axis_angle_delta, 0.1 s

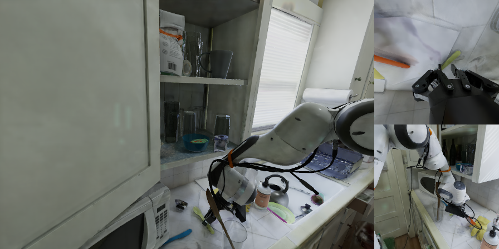R 606 -7 202, 37 28 -88, -37 92 14, 37. Camera 298 494 825, 65 -71 -27, -73 -68 5

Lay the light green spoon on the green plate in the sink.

position: 0.1 0.0 -0.1; rotation: -0.60 -0.80 -0.02 0.1; gripper: 0.0
